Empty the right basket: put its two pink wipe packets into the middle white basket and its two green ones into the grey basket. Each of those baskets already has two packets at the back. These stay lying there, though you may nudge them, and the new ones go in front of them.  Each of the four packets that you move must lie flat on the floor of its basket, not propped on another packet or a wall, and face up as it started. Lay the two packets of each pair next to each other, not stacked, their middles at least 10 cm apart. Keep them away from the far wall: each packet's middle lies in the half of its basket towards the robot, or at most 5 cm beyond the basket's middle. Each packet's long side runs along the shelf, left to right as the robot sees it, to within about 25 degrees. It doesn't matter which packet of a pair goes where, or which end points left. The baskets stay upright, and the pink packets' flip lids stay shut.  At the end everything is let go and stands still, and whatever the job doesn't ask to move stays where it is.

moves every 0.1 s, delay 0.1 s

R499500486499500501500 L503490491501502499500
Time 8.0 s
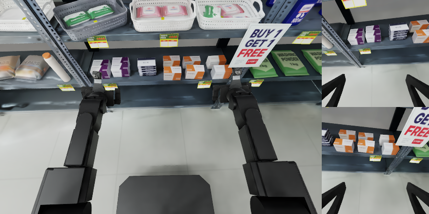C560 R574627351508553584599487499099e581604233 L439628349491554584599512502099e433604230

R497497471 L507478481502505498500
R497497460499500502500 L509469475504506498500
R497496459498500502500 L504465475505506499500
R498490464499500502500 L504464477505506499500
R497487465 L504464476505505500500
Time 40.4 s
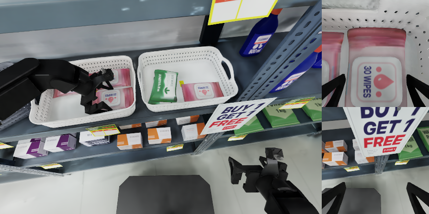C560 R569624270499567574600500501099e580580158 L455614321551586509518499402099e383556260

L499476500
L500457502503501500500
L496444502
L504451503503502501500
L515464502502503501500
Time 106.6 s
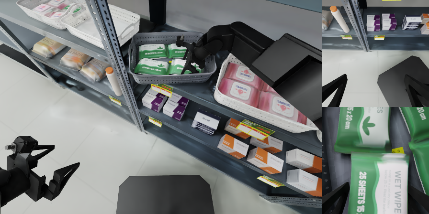C561 R522611362449586507518503598087e589553299 L434601269533571562588501452094e366513230

R498441501504501503500
R491434494507504506500
R485438486507507509500
R482453477506505509500
R485470474505504507500
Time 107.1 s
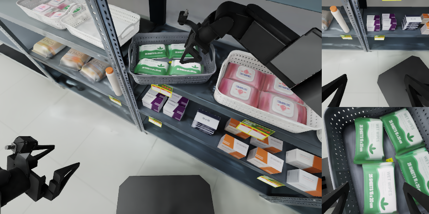C561 R520589359445582515528502596087e597552296 L434601269533571562588501452094e366513230

R491481483503501505500
R497485493503499503500
R502489502
R503491503
R503491503
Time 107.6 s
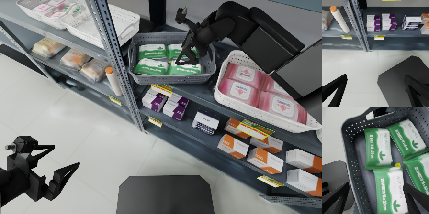C561 R516585353442580517530502595087e600556292 L434601269533571562588501452094e366513230

R503491502
R502493502
R501496501
R500498501
R500498501
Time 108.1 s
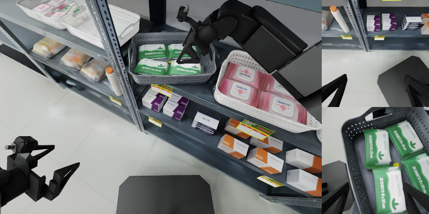C561 R517584353442579518530501595087e601556292 L434601269533571562588501452094e366513230

hold
hold
hold
hold
hold
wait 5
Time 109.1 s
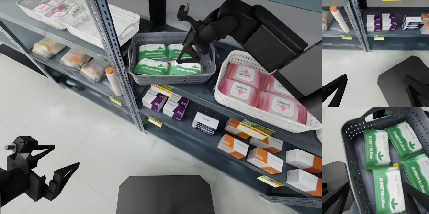C561 R517584353442579518530500595087e601556292 L434601269533571562588501452094e366513230

hold
hold
hold
hold
hold
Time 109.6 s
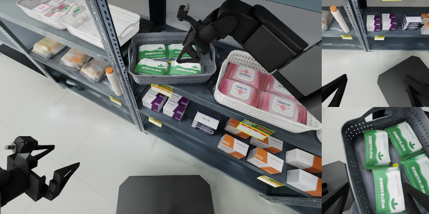C561 R517584353442579518530500595087e601556292 L434601269533571562588501452094e366513230

done
